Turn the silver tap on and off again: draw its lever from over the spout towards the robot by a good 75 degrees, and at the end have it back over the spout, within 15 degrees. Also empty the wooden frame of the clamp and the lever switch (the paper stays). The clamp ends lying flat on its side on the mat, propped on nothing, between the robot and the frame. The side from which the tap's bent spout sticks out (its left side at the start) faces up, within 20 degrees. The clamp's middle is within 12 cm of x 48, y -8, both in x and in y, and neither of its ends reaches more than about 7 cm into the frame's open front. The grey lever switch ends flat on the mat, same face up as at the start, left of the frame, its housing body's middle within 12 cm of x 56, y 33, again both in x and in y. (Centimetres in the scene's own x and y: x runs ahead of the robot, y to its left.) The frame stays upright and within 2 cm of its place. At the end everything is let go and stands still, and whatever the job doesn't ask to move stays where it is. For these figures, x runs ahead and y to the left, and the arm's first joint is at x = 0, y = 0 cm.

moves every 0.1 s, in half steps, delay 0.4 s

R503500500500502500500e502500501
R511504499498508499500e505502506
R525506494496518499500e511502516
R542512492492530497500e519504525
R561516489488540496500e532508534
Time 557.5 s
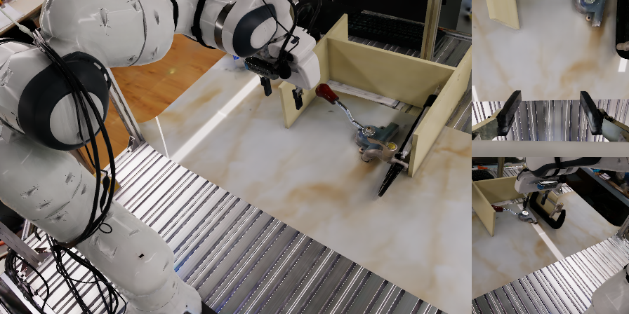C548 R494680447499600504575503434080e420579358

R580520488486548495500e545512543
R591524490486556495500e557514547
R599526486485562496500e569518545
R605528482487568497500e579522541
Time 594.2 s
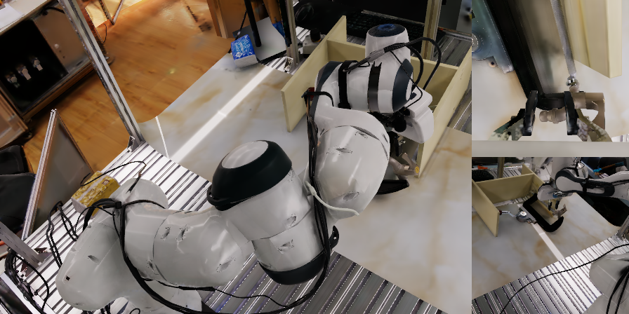C548 R554719431505600493565491425034e489632336

R502502504
R501502506
hold
hold
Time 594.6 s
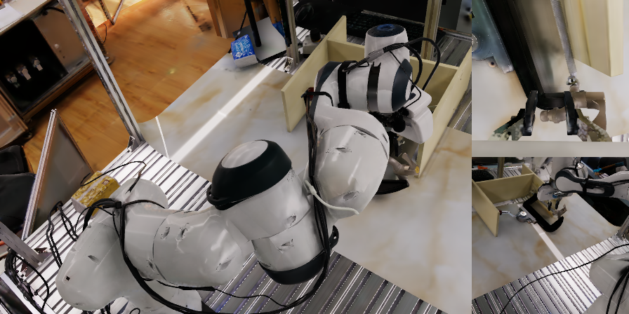C548 R554719431506600492564490424034e489631336

hold
hold
hold
R501494518502514501500
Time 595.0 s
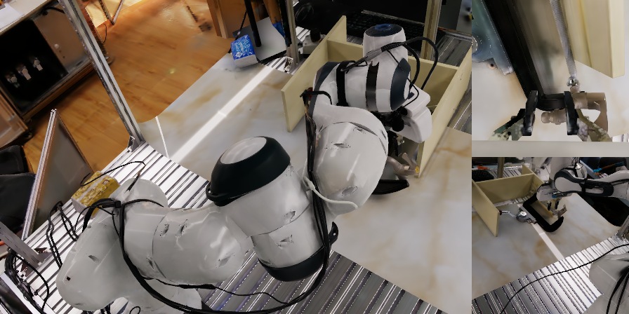C548 R554720432507599492564489424034e489631337

R502486537503528502500
R500480566506546502506
R500476588508560503506
R487488601508572506509
R476500603510580510506
R467514598509582512509
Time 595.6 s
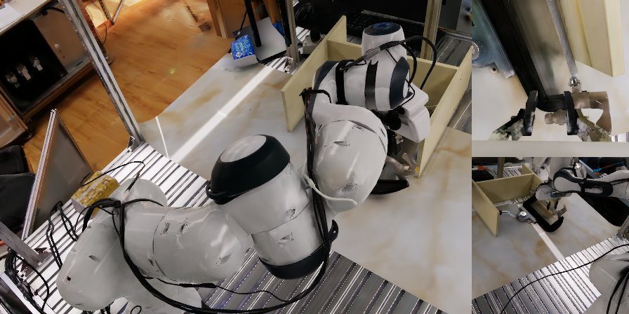C548 R555719435508599492555489417036e489631340

R465522594510584513506
R465526592512584514508
R464528593513584515506
R470526578512568514506
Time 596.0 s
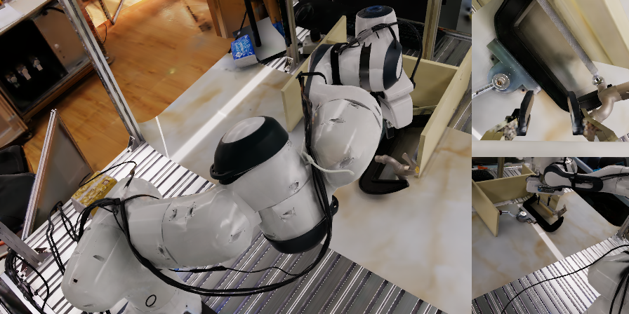C548 R552717450508600495520493402047e490631350

R476526560511550516500
R483524542509532515500
R488524529508522516500
R490522520508514516500
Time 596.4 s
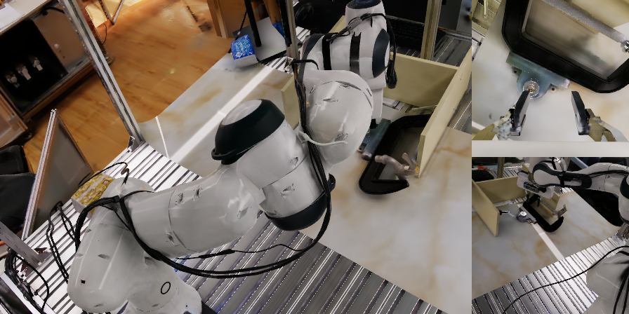C548 R548719462507600496479498402056e490632359

R489522517508510516500
R488522516508508516500
R486522515508506516500
R486522515508504516500
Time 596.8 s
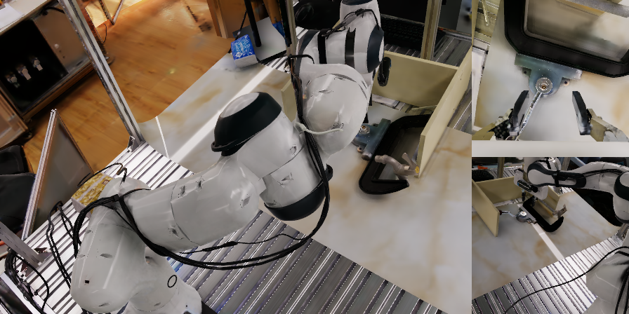C548 R547719466507600497467499406058e490633363

R486520515506504515500
R490518513505502514500
R493512512504500511500
R495506509502498507500
